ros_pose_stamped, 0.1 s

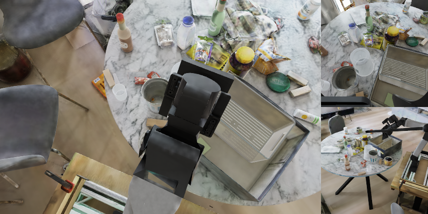R 337 -4 255, 75 0 -66, -2 -100 -1, 73. Camera 143 -5 749, 32 14 -94, 39 -92 0
pose: {position: {x: 0.3372, y: -0.0036, z: 0.2547}, orientation: {x: -0.910, y: 0.010, z: -0.414, w: 0.002}}
gripper: {position: 0.0729}

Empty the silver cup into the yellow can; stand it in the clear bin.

pose: {position: {x: 0.3372, y: 0.0042, z: 0.2469}, orientation: {x: -0.912, y: 0.028, z: -0.410, w: 0.002}}
gripper: {position: 0.0340}
